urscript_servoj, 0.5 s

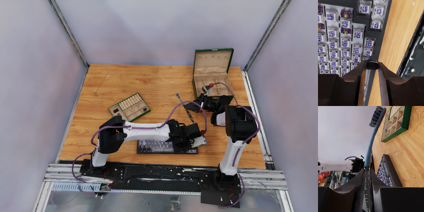R joints 3 118 46 77 -75 78, 354 -115 133, 21 98 2, 29 -4 -96, 9. L joints -72 115 90 -46 2 3, 133 -97 60, 6 -30 -95, -96 -26 2, 19. Camera -146 -47 954, 50 9 -86, 13 -99 -3
servoj([0.0480, 2.0522, 0.8057, 1.3426, -1.3109, 1.3602]) # right
rq_move(230) # right
servoj([-1.2501, 2.0145, 1.5742, -0.8089, 0.0303, 0.0554]) # left
rq_move(199) # left

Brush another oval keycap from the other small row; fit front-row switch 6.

servoj([0.0424, 2.0510, 0.8068, 1.3416, -1.3084, 1.3591]) # right
rq_move(255) # right
servoj([-1.2450, 2.0174, 1.5856, -0.8035, 0.0193, 0.0482]) # left
rq_move(255) # left
